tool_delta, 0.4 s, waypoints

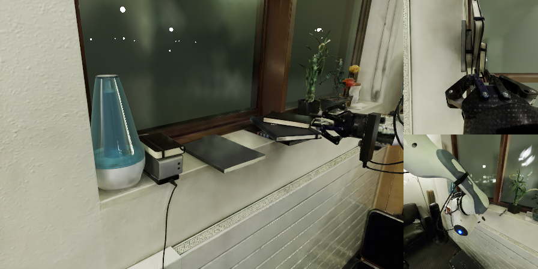R 357 224 837, -86 0 52, 0 -100 0, 26. Camera 278, 0 31 95, 100 0 0

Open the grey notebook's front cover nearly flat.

R501503499501500501505
